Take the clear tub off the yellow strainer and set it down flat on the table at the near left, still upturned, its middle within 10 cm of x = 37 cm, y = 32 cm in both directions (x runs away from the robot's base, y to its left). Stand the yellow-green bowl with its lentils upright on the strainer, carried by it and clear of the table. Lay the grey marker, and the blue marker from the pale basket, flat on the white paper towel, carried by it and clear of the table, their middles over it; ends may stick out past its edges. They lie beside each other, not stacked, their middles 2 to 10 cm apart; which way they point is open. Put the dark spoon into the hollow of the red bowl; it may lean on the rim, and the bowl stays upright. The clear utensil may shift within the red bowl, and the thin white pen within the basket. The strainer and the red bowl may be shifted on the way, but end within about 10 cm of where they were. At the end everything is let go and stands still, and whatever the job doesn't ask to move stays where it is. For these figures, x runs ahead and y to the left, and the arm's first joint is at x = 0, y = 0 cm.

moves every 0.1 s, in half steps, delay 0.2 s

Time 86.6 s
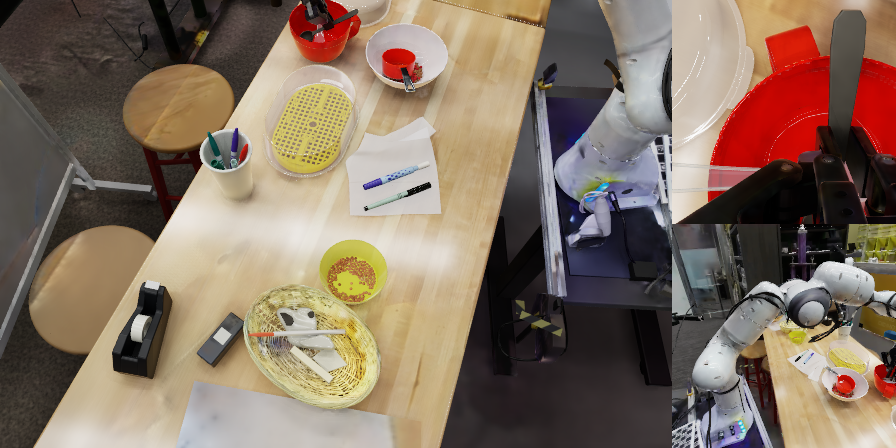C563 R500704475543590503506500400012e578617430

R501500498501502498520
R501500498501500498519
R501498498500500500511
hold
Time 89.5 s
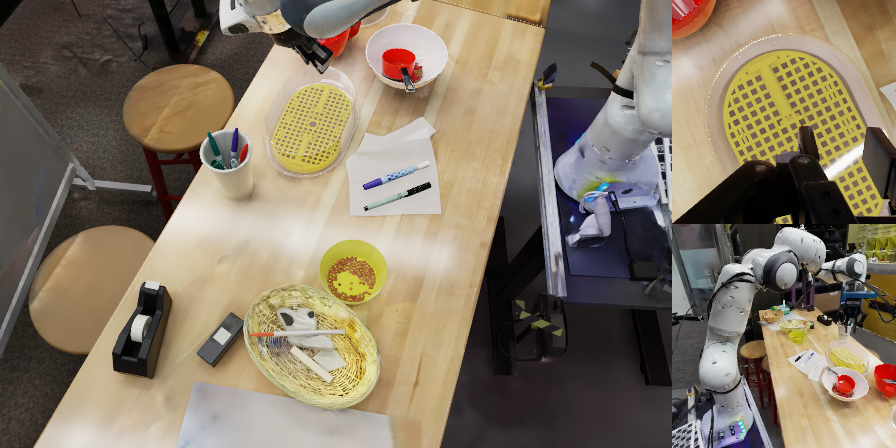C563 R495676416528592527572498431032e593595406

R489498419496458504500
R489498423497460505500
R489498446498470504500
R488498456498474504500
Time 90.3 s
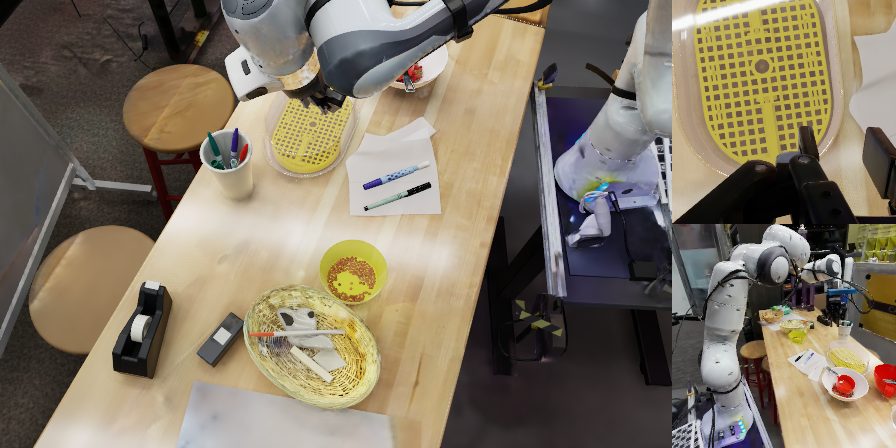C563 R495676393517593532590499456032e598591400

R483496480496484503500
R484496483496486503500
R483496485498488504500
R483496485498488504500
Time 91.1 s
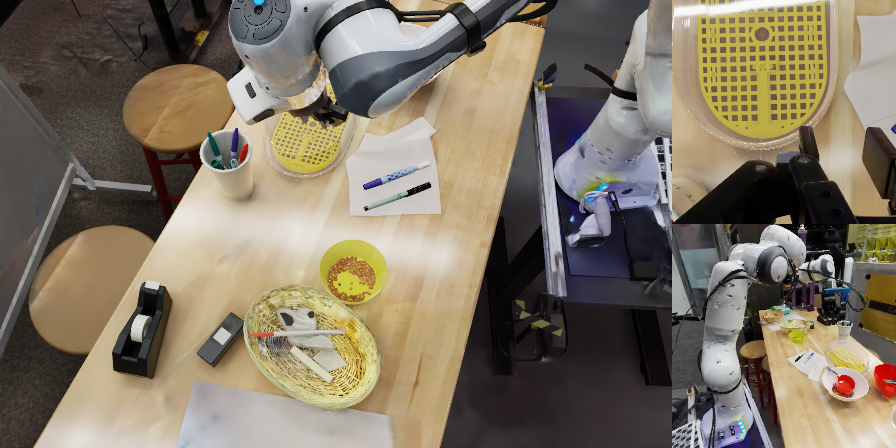C563 R495676386513593534594499466032e598591398

R483496503496496503500
R485496504496496503500
R485496504496496503500
R487496505
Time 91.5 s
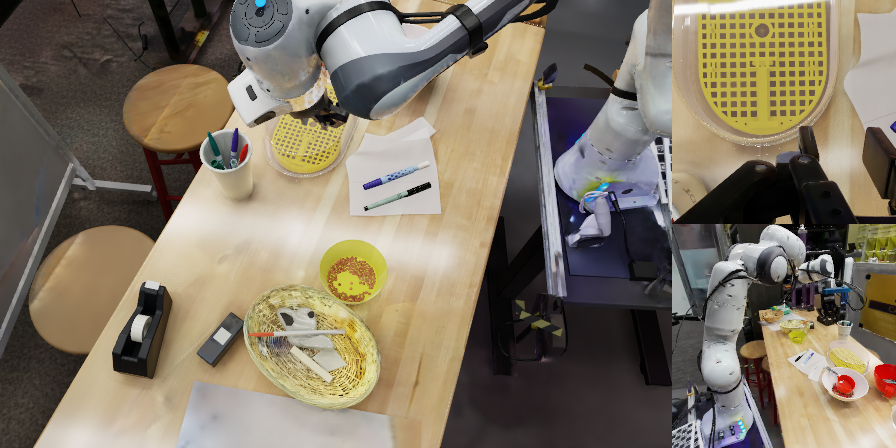C563 R495676385513593534594499467032e598591398

R489498504
R494498504
hold
hold
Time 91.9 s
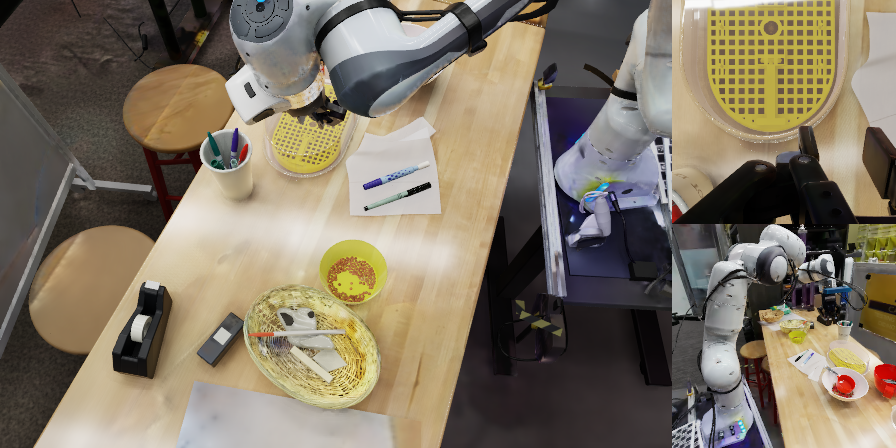C563 R493676386511594533595500468032e598591398

R498500495
R499500493
R499500493
R498500495
R500500496
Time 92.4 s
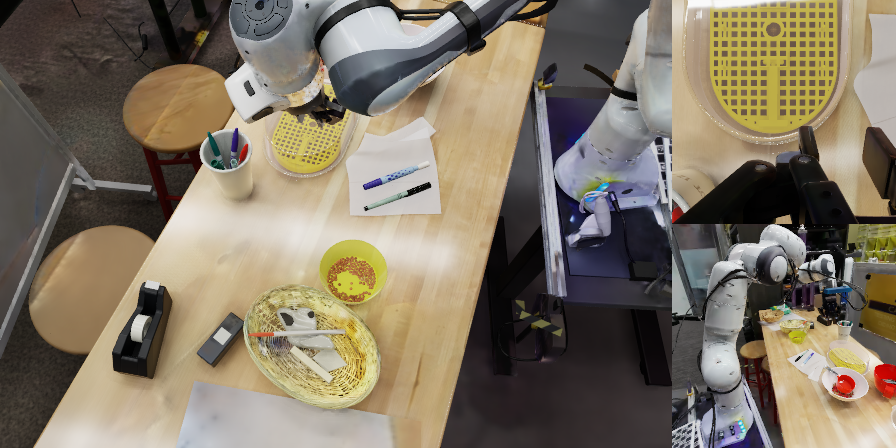C563 R493676386511594533595500469032e598591398

hold
hold
hold
hold
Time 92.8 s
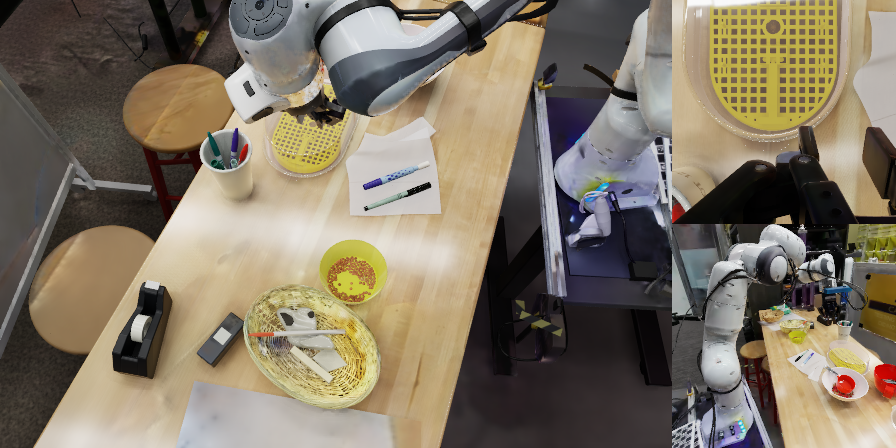C563 R493675386511594533595500469032e598591398

R492530494488500505537
R482558487476502513537
R483564489476502513535
R489580495471502513525
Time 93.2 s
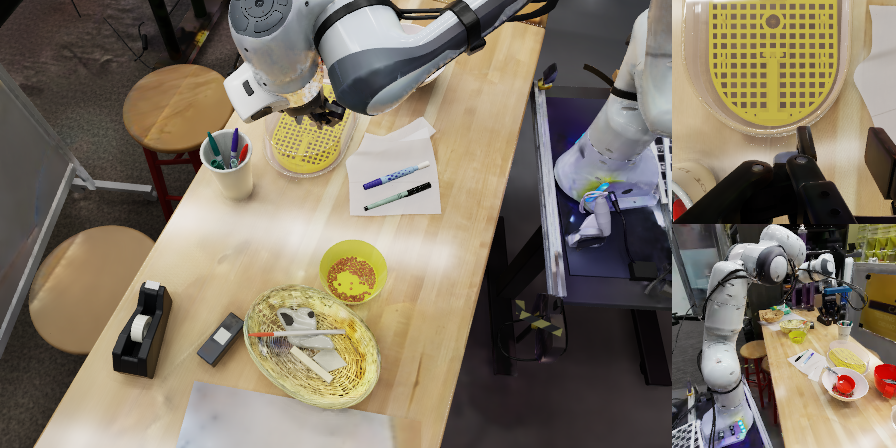C563 R492676385509595529595501468039e598591398

R490586493468502515516
R495578493472500515507
R496582496475500514500
R497586496478500514500
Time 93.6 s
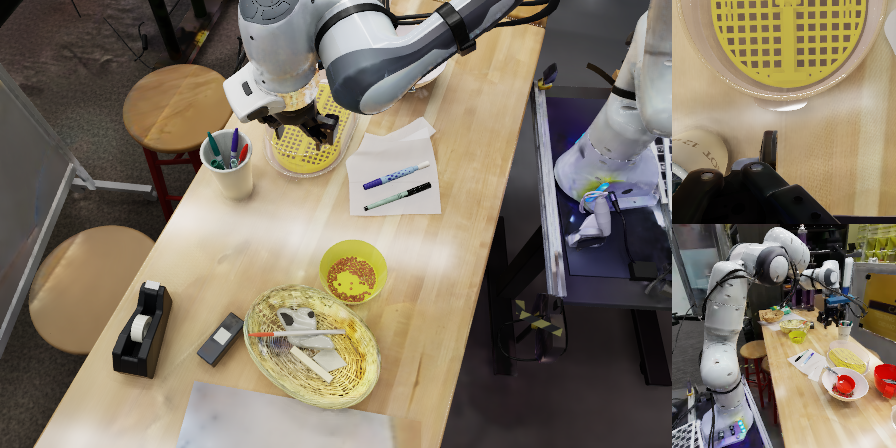C563 R487687382503599514594502466069e598591401

R495594493476500513500
R500572496482500509500
R496578498487498505500
R494580499489498504500
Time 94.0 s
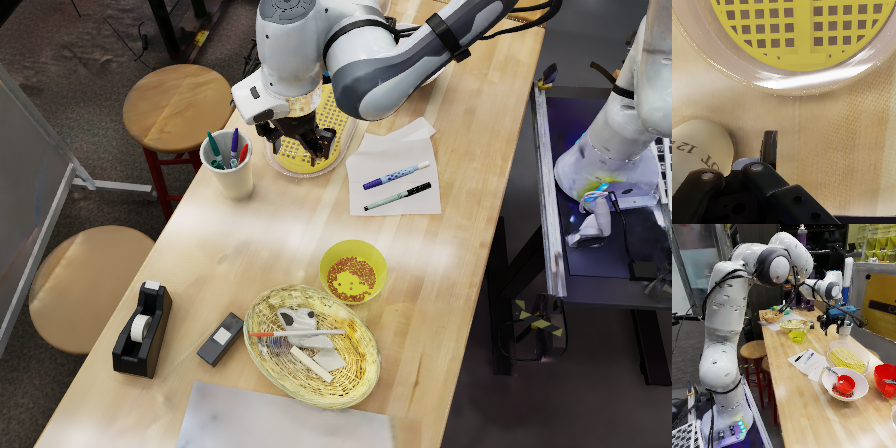C563 R484699381496600502593505464069e597591403

R490584497489498504500
R492576498491498505500
R490568502493496501500
R489556504495496497500
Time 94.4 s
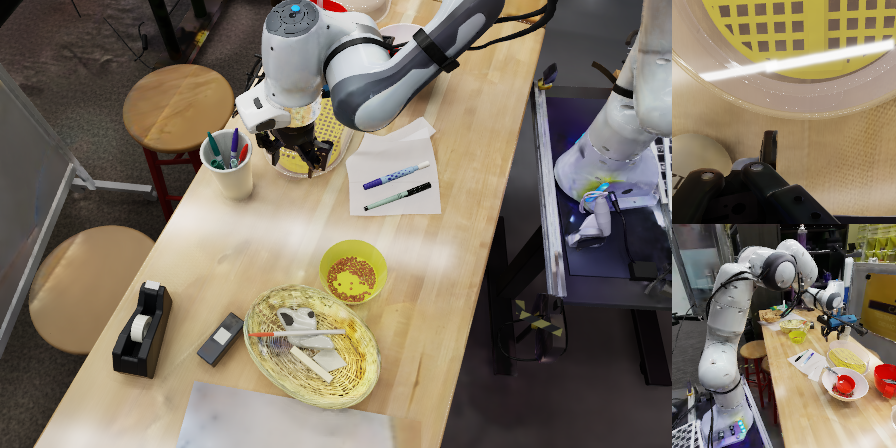C563 R483709382493600497593505464069e594594405

R489542504
R483532503497496496500
R479526503497496496500
R479522503497496496500
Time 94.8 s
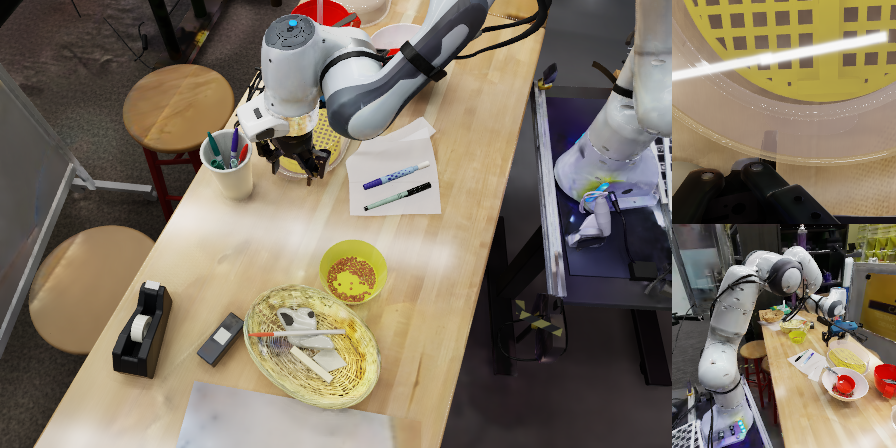C563 R482717383494600494593503464069e590597407

R486520502498496495500
R493518501499496493500
R500514504504496491500
R504510511509498491500
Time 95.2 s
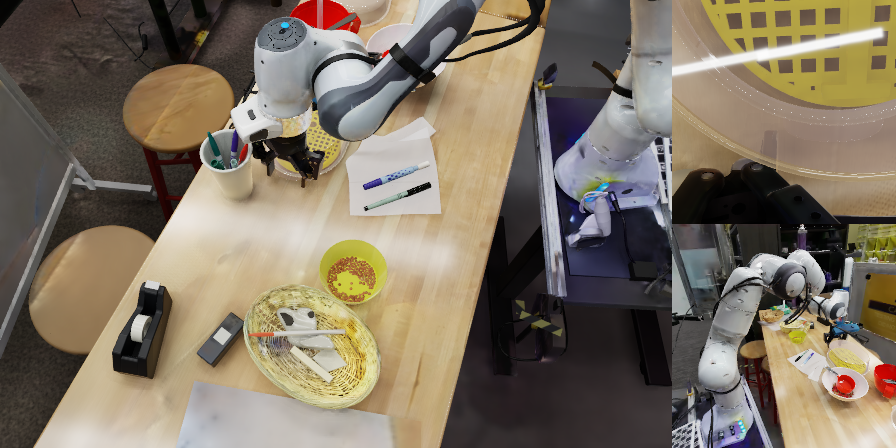C563 R479719383495600493593502464069e587600408

R505508513513496491500
R506506519515496492500
R506508514512498493500
R505508512510500494500
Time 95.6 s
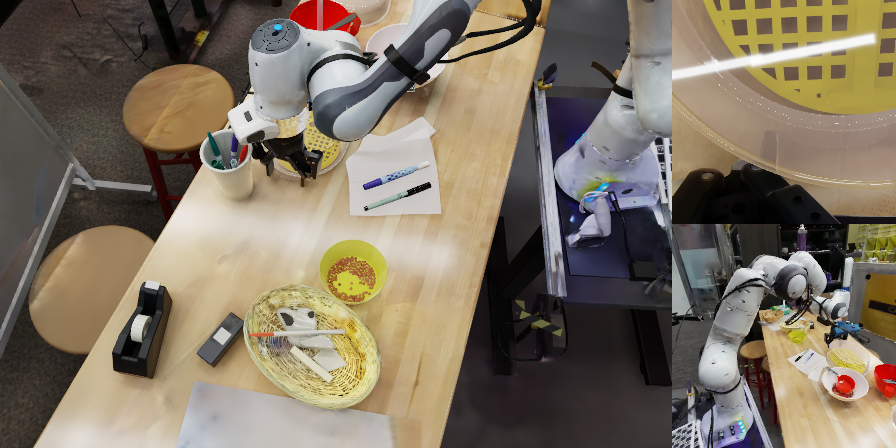C563 R479720384497600495594501465069e586601408

R505508509509500495500
R503508508509500495500
R504508506507502495500
R504508504506502496500
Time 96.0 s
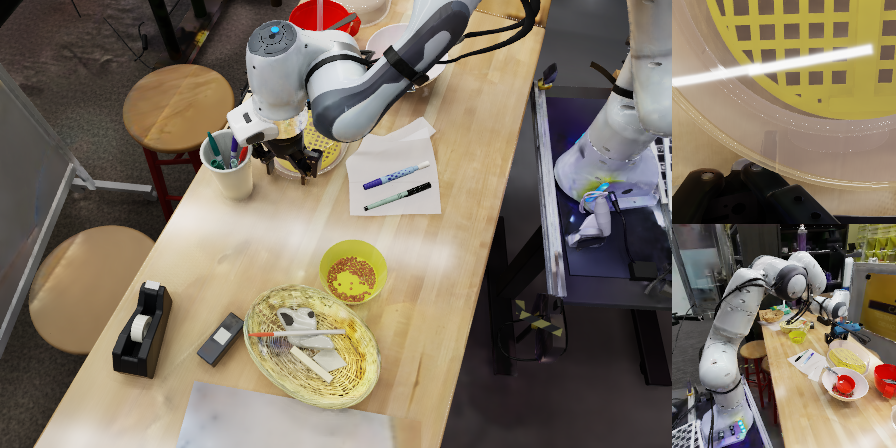C563 R479720385498600497594501466069e585601407

R503506504
R501506503
hold
hold
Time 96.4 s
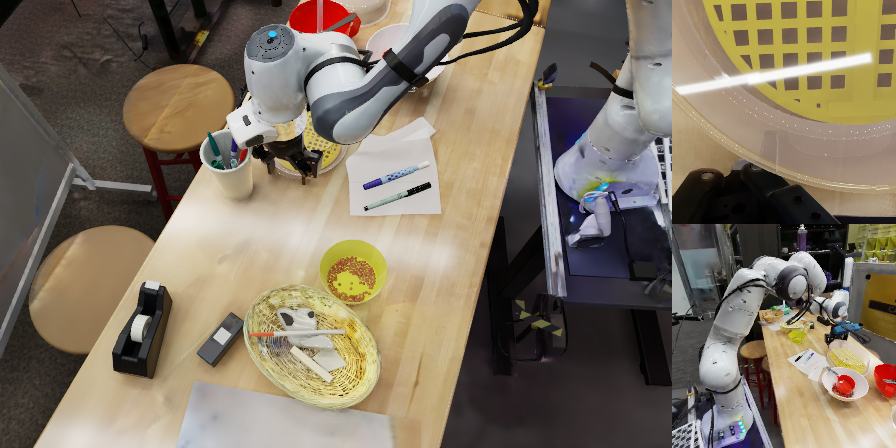C563 R479721386500600500594500465069e585602407

hold
R501498498
R502498496
R502498496
R502498496
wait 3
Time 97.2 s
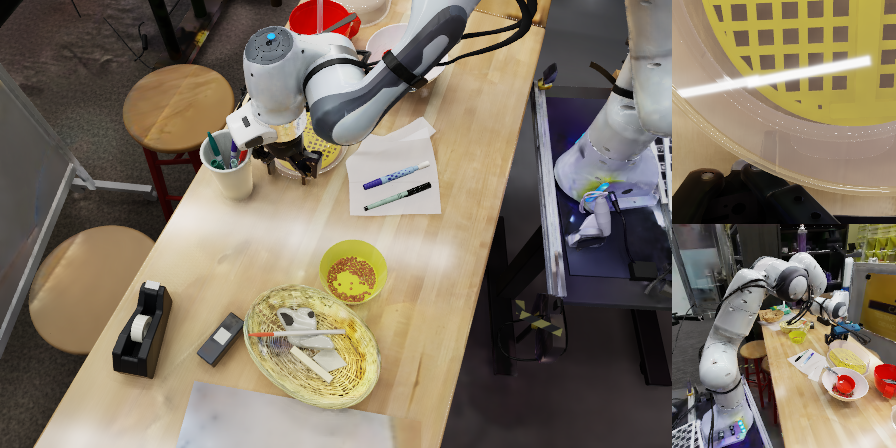C563 R479721386500600500594500465069e584602407

hold
hold
hold
R501498503500500500460
R501498503500500500460
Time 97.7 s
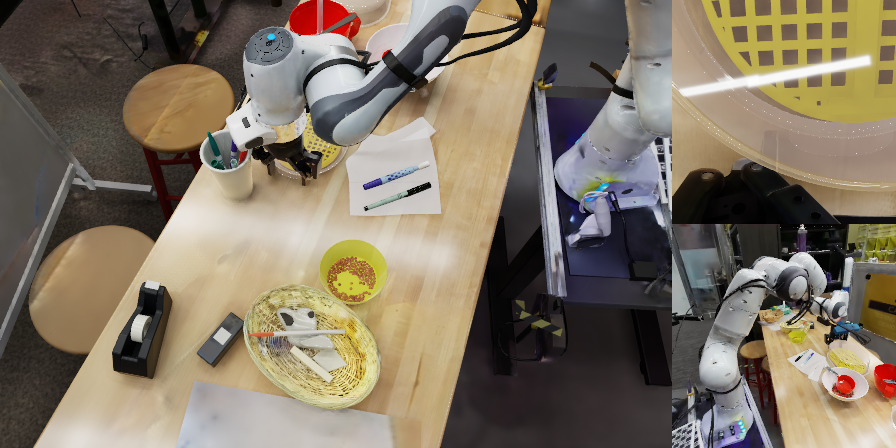C563 R479721386500600500594500465069e584602407

R501498503500500500460
R504496502500500500460
R503496504500500500460
R504496502500500500460
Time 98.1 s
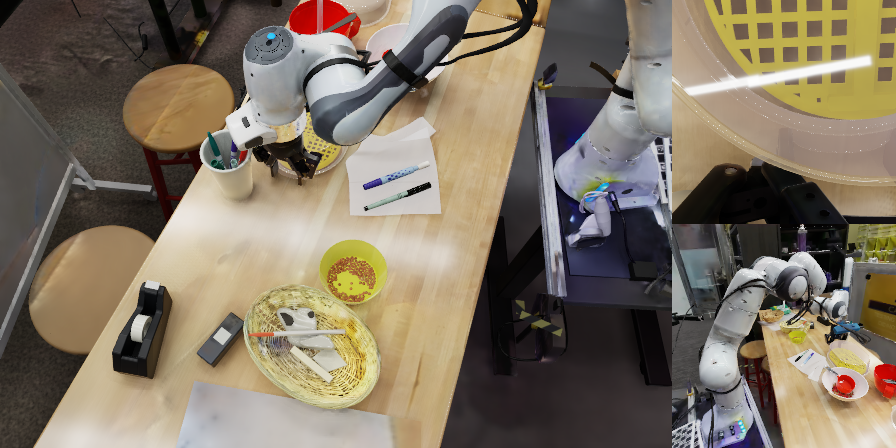C563 R479721385500600500594500465054e585602407

R504496502500500500460
R504496502
R504496502
R504496502
R504496502
R504496502
R504496502
R504496502
R504498502
R504498500
R504500500
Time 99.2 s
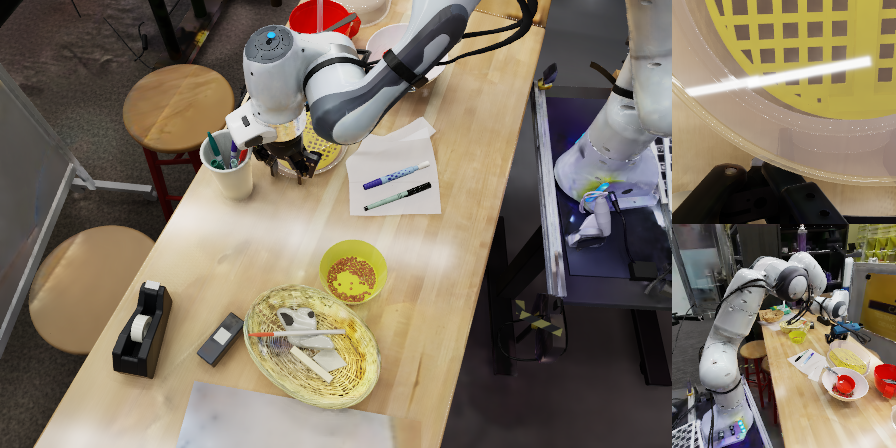C563 R479720386500600500594500465054e585602407

R506500501
R504500500
hold
hold
hold
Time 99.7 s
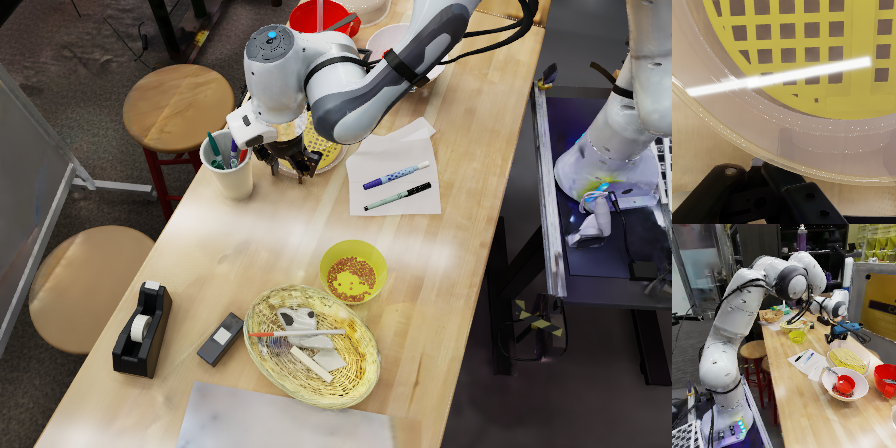C563 R480720386500600500594500465054e585601407

hold
R500494500
R500488500
R502484501
R503480499498498499490
R507474499498494499490
R512470499498492499490
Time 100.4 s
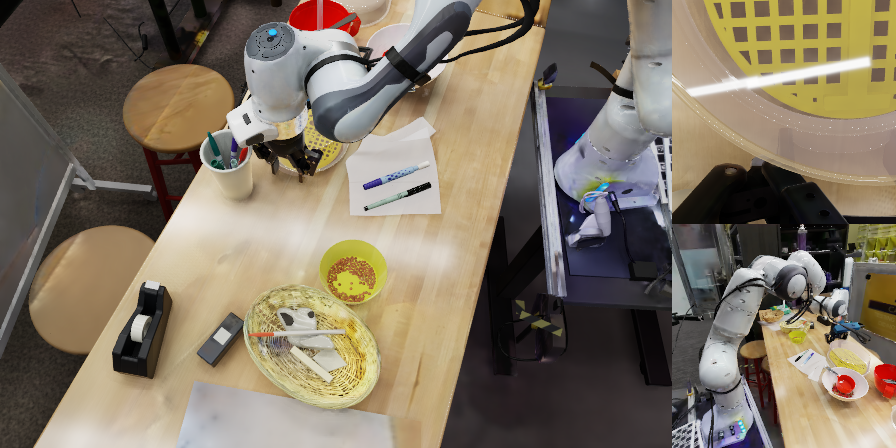C563 R480719386500600501594501465054e586601407

R521464497498486499490
R528458494498482499490
R533446492498478499490
R536438491498476499490
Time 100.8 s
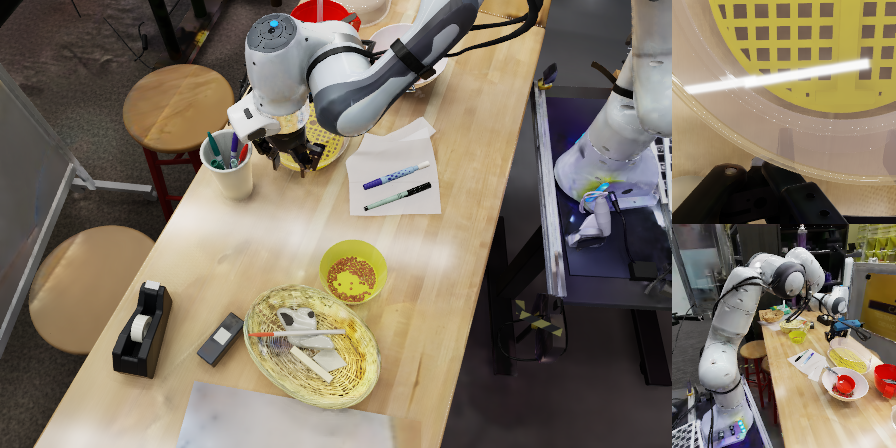C563 R481715386500600501595500468054e588599407

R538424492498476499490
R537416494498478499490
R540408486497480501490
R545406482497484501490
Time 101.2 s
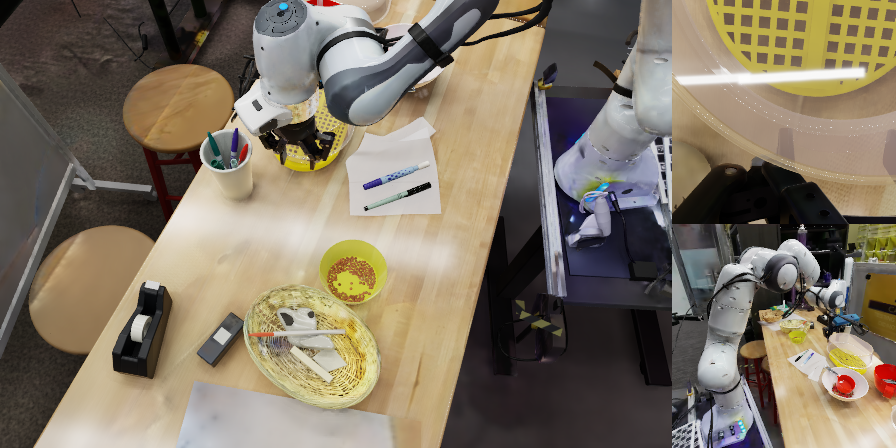C563 R486706385501600501598500479054e594594406

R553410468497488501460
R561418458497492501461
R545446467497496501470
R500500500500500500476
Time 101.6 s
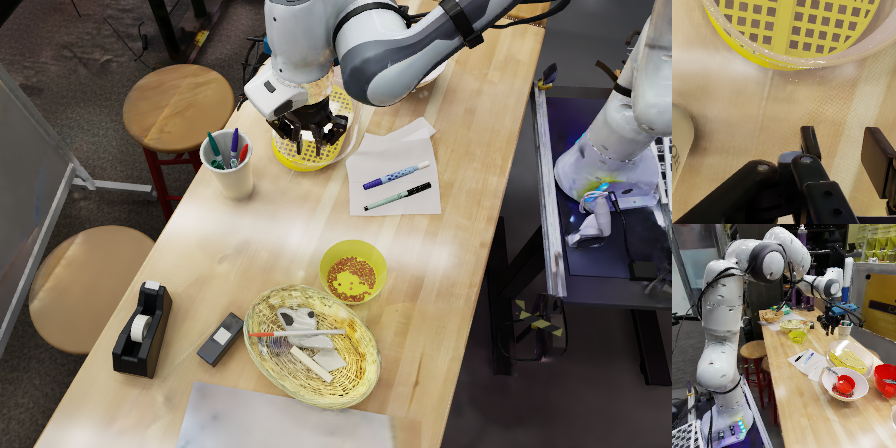C563 R492692382501600501599499485027e603588403

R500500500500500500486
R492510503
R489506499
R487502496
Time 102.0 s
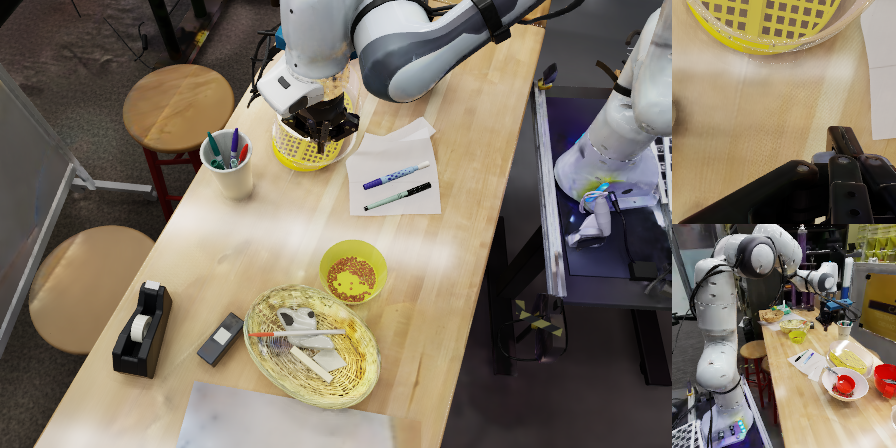C563 R497687380501600502599499486000e609585401

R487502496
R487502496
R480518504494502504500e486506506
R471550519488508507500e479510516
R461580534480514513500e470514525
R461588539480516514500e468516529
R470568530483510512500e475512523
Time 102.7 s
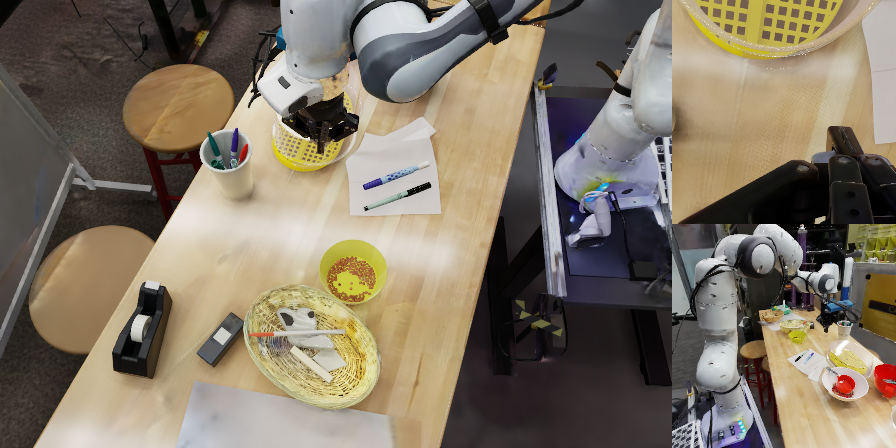C563 R496690381500600500599500484000e608585402

R479538512489504508500
R484514497492500507500
R485500490495498506500
R486498488495498506500
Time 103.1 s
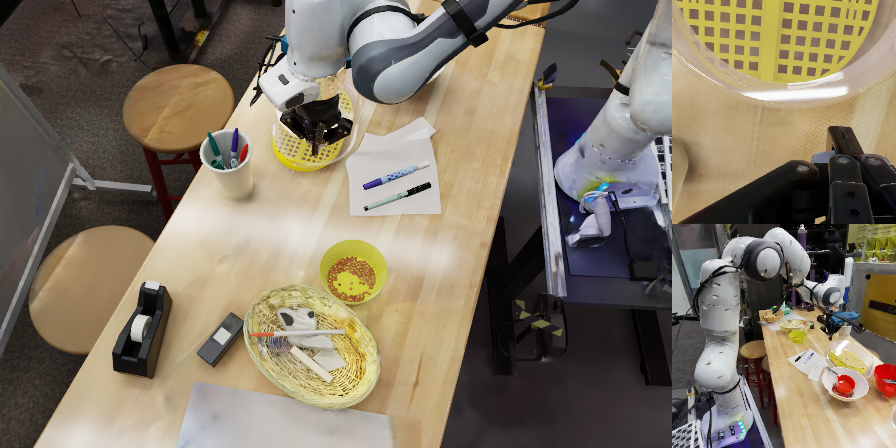C563 R494700387497600495598502478000e605587405

R487500491496498504500
R490500493
R494502495
R496504496
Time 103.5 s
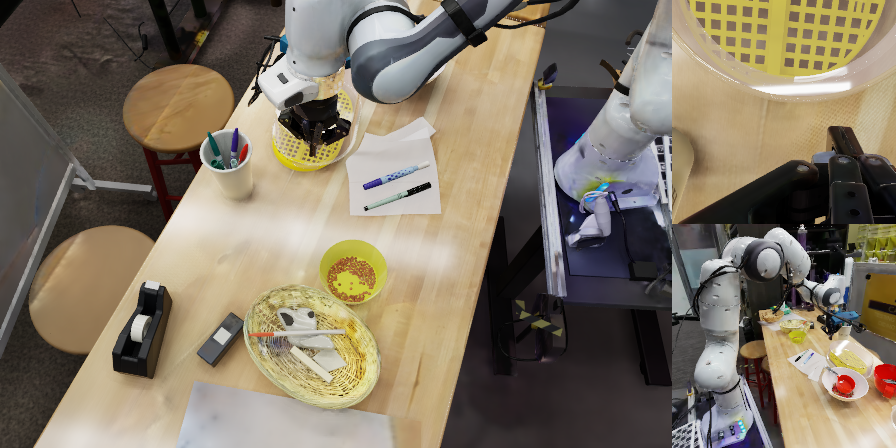C563 R492699386495600493598503478000e605587405

R496504498
R498504499
hold
hold
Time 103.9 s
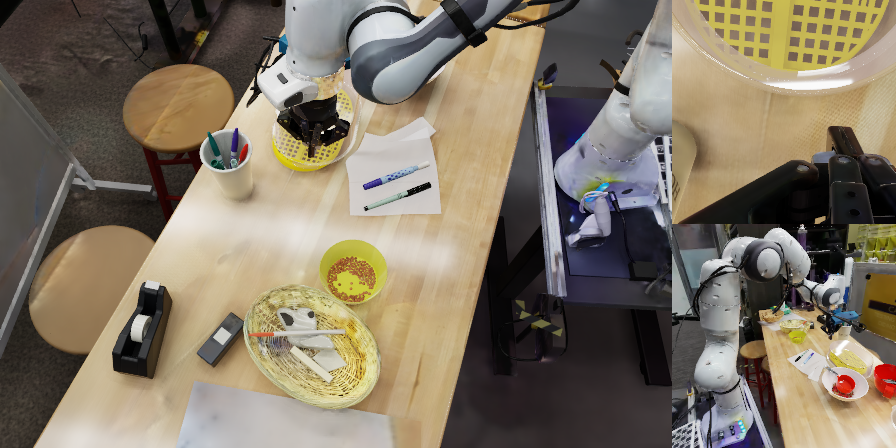C563 R492699385494600492598504479000e605587405

hold
hold
hold
hold
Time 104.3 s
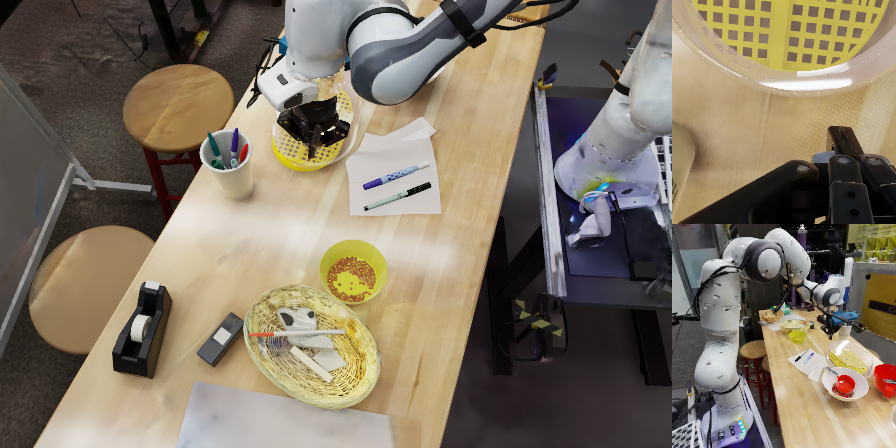C563 R492700385495600492598504479000e605587405

hold
R493514501499498502540
R488528501499494502540
R486542502497494501540
R486552502496496500540
R485554504496498500540
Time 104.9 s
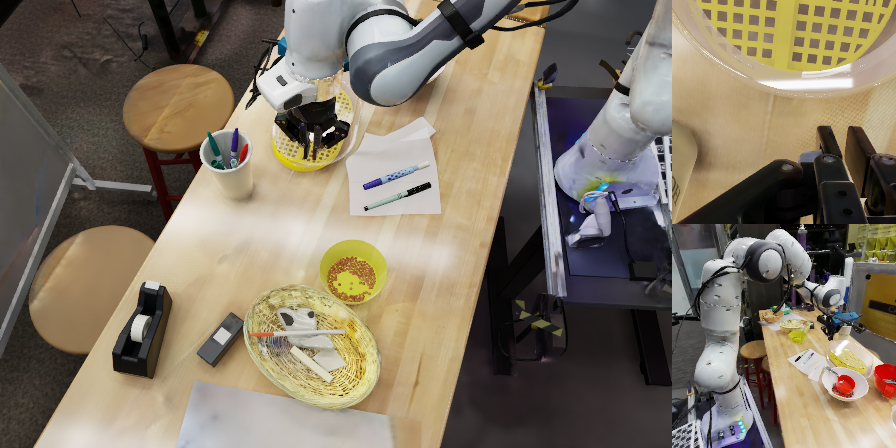C563 R491701385494599492598504480016e604588406

R484550505497498501539
R487544505497498501529
R487538505497498501520
R488532505499498502511
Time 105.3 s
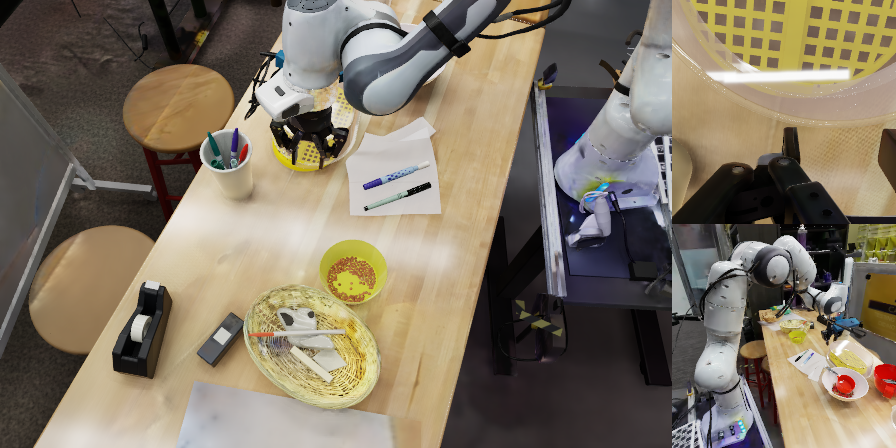C563 R489709386494599489598504481053e599590408

R488528505
R490524506
R492522507
R493516505
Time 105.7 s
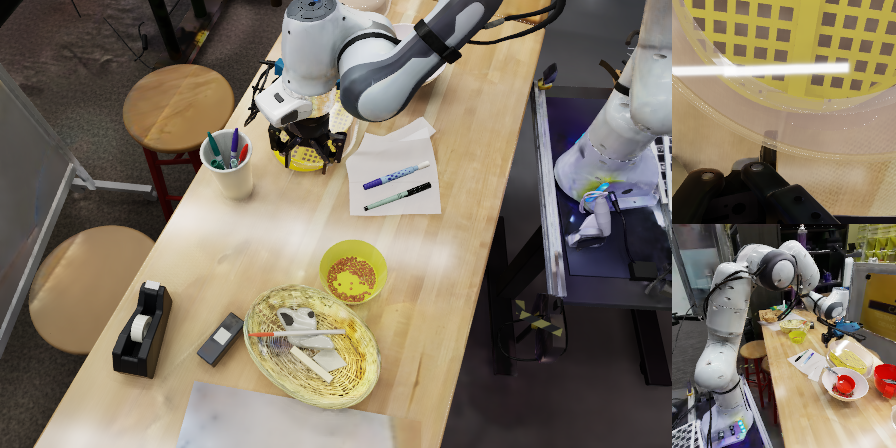C563 R488714386493599487598504481069e596592409

R495512506
R495510506507498499500
R495508511509498500500
R496506513510500498500
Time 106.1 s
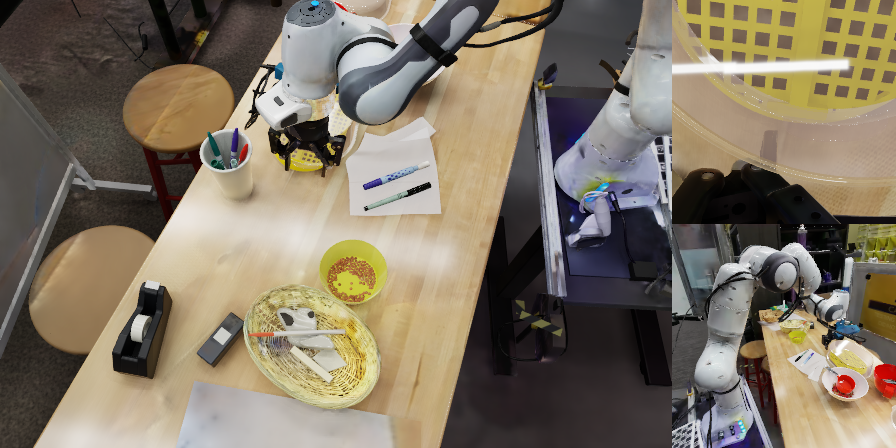C563 R488717386494599486598504481069e595593410

R495504515510500498500
R495502520512502499500
R497502516510502498500
R496500513508504497500
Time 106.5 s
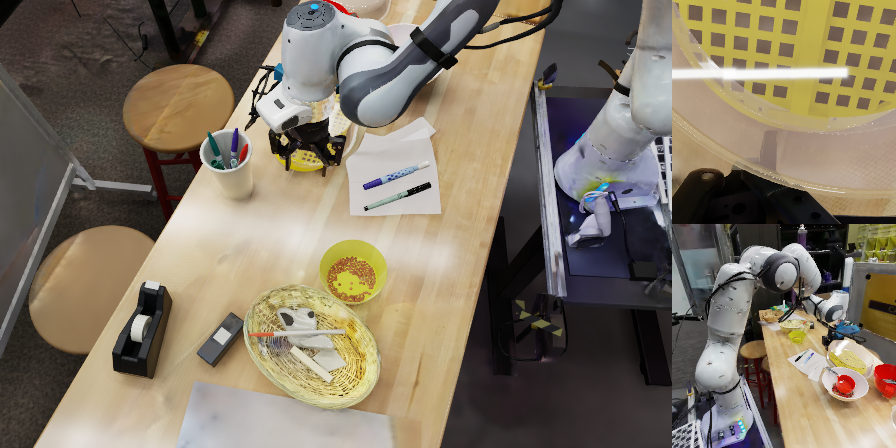C563 R488717387494599488598504482069e595594409

R497500510505504498500
R497500510505504498500
R497500510505502498500
R497500510505502498500
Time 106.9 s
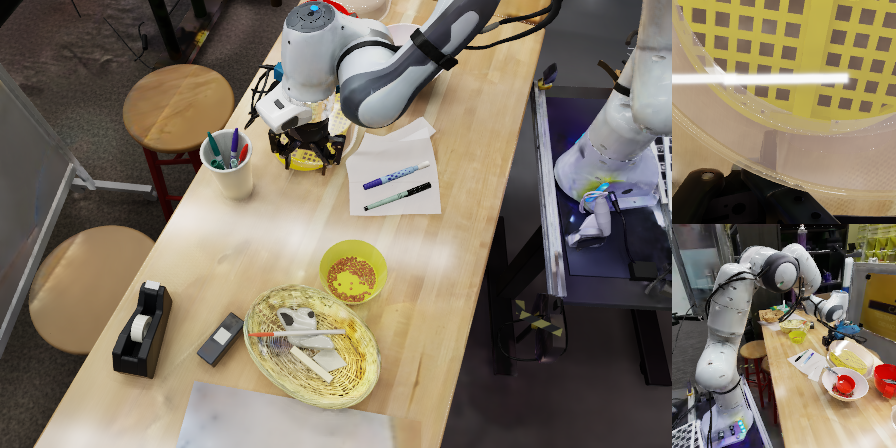C563 R488718388494599490598504482069e595594409

R498500508
R500500504
hold
hold
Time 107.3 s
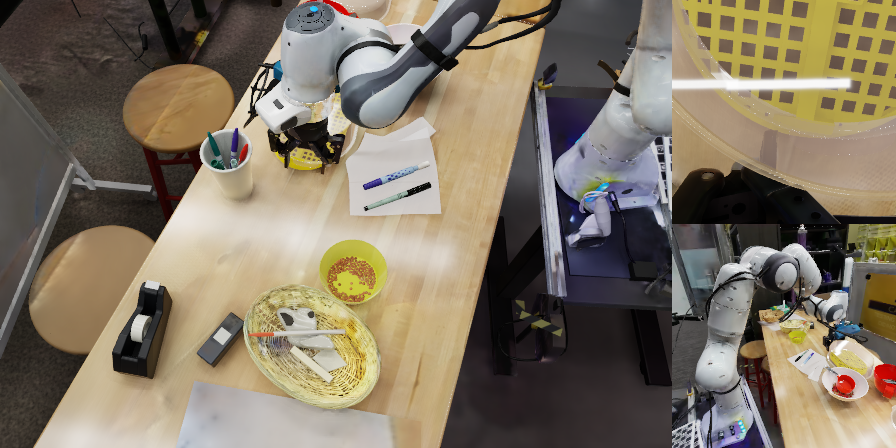C563 R488718389493599492598505482069e594594409

hold
hold
hold
hold
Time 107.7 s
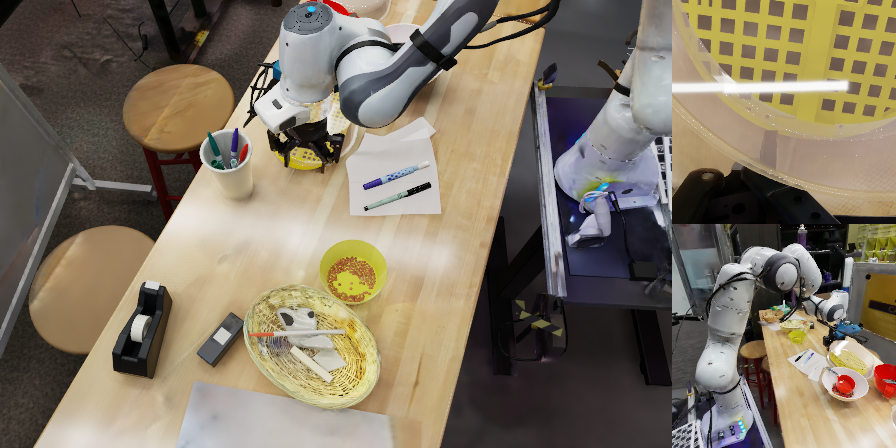C563 R488718389494600492598504481069e594594409

R501500498500500500460
R501500498500500500460
R501500498500500500460
R501500498500500500460
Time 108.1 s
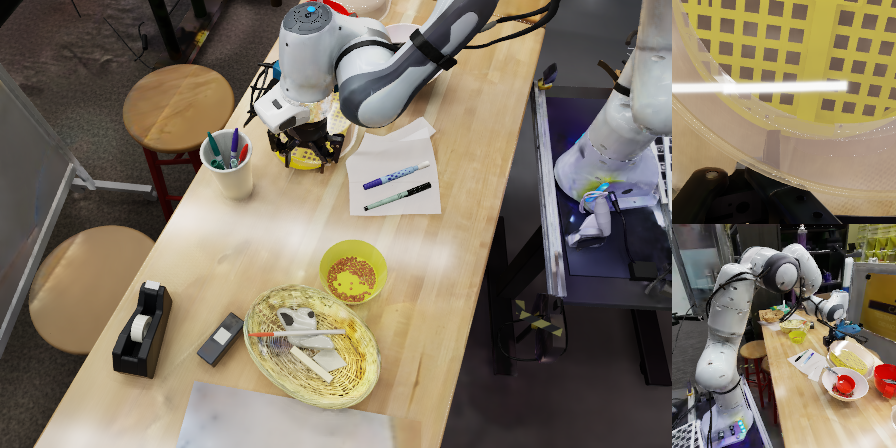C563 R488718389494600492598504481061e594594409

R501500498500500500460
R501500498500500500460
R501500498500500500460
hold
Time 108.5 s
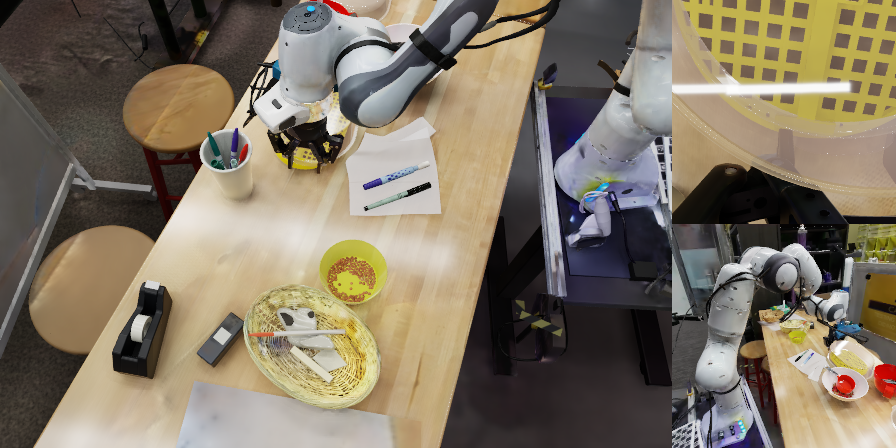C563 R488717389494600492598504481054e594594409

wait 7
R503498499
R503494499
R502488501501500498490
R502482501
R501474503504500497490
R500464504505502498490
R498452508508502497490
R497442510510500498490
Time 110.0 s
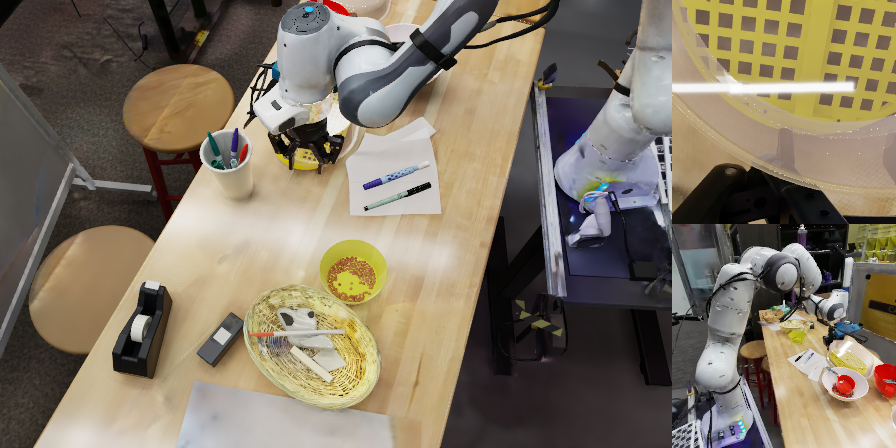C563 R488717388496600493598503482054e594594409

R497430510510500498490
R499424511513500497490
R499416511513500497490
R500412509513500495490
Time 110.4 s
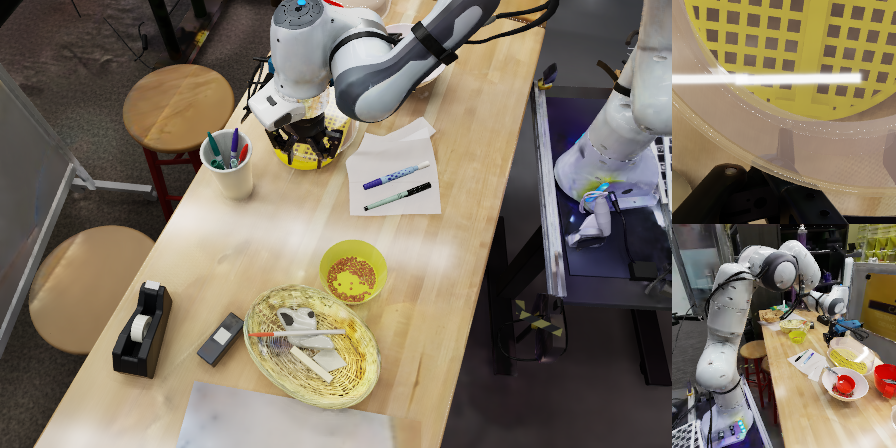C563 R488711389498600496598501481054e595593408

R504408504513500497490
R509408500510500498490
R521410490506500501490
R531414482
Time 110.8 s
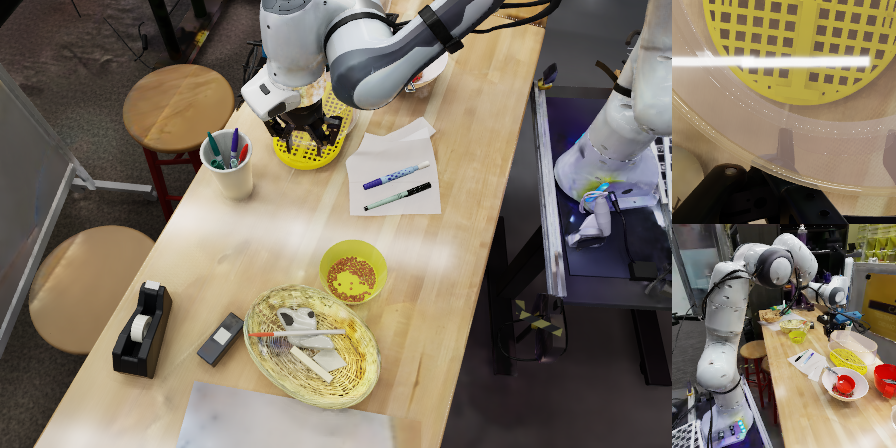C563 R488701389501600501598499482054e598591406

R528436485
R523456489
R516476495
R514488498
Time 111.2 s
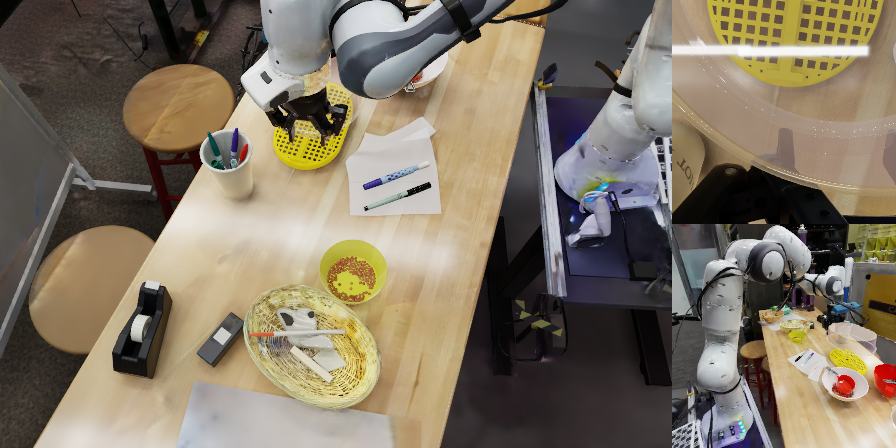C563 R491691387501600505598500482054e603588404

R513494500
R512492499
R511492501
R507490504
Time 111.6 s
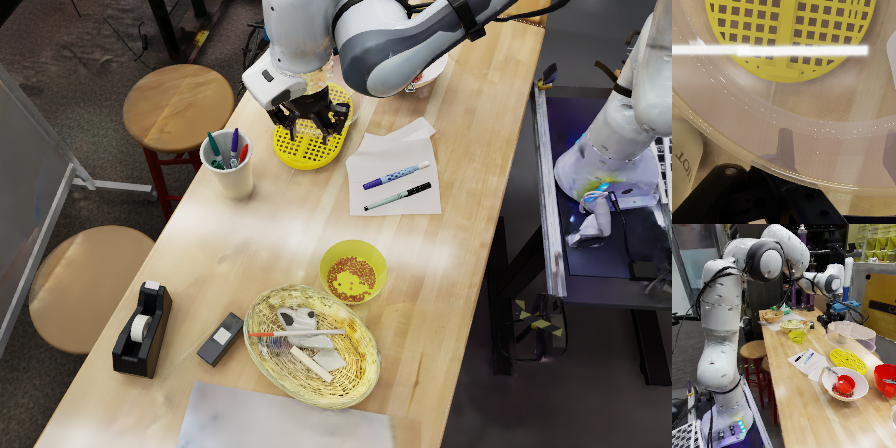C563 R491690386501600504598499482054e604587403

R504492504
R502496505
hold
R497504501
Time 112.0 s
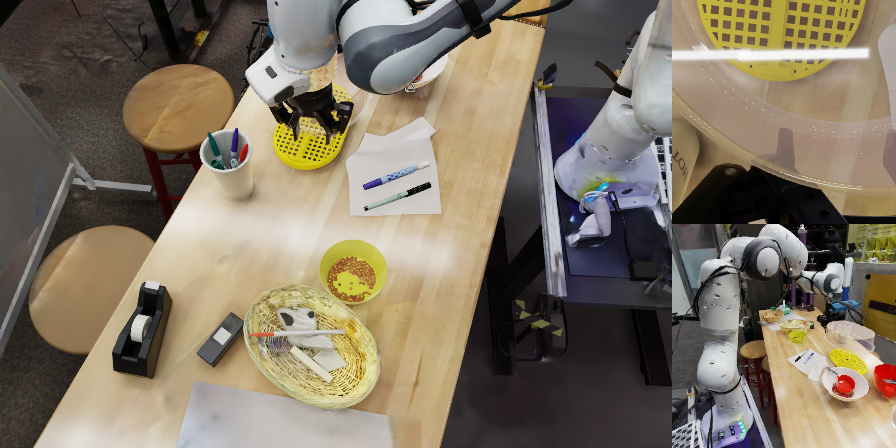C563 R493688386501600504598500480054e605587403

R494504499
R494504499
R492502498
R493502496
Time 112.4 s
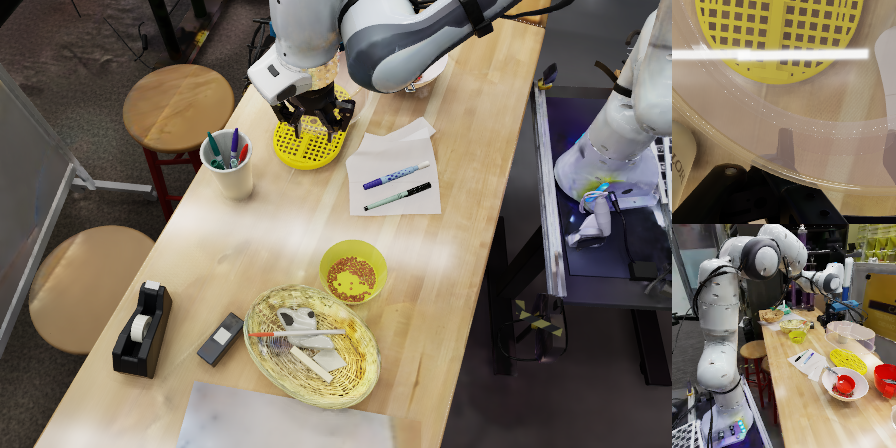C563 R493688387501600504598499481054e606586402

R495502497
R495504497
R496504498
R496504498
